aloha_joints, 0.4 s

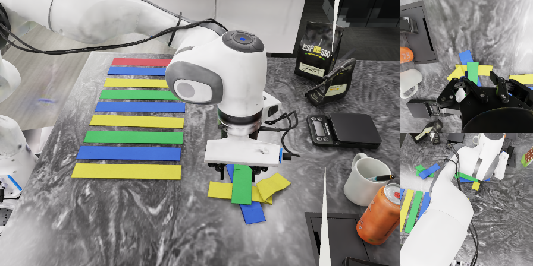R joints -25 24 0 -87 0 116 -99, 634 -296 95, 5 -4 -100, -96 29 -6, 67. Camera 472 -766 711, 11 71 -70, 99 -14 1
[-0.437, 0.423, 0.002, -1.526, -0.006, 2.021, -1.726, 0.75]

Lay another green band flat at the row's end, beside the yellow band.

[-0.434, 0.475, 0.001, -1.456, -0.015, 1.997, -1.773, 0.75]
